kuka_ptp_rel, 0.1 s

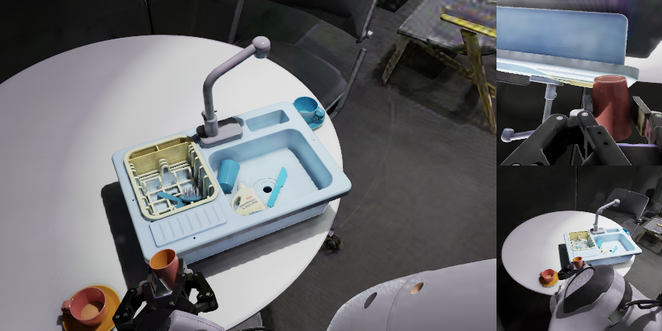R joints 66 31 -25 -117 -72 121 132, 575 243 139, 70 -60 -38, 60 79 -14, 39. Camera 262 414 772, 43 -49 -76, -75 -66 0

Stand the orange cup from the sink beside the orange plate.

PTP_REL {A1 0.66, A2 2.42, A3 0.57, A4 2.33, A5 0.32, A6 -1.97, A7 0.96}
GRIP(0.0)
